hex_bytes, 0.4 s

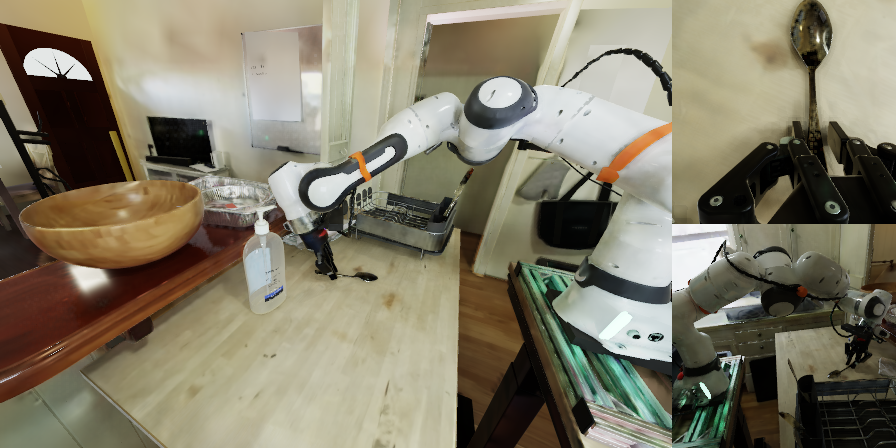R 9 451 601, 43 90 -1, -2 0 -100, 26. Camera 464, 2 43 90, 100 -4 0

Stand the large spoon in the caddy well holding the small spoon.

7FF7F87F8800800800FFF
